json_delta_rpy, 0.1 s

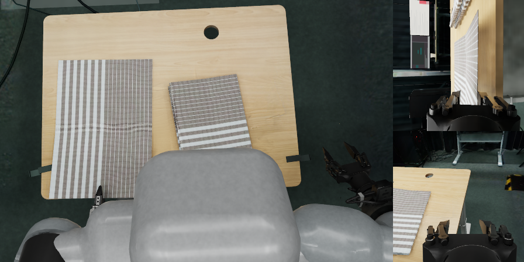R 231 -405 206, 75 20 -63, 20 -98 -7, 61. L 162 255 47, 97 -6 -25, -25 1 -97, 33. Camera 38 -21 1502, 20 -1 -98, -5 -100 0

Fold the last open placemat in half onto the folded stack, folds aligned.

{"left": {"grip": 0.35}}
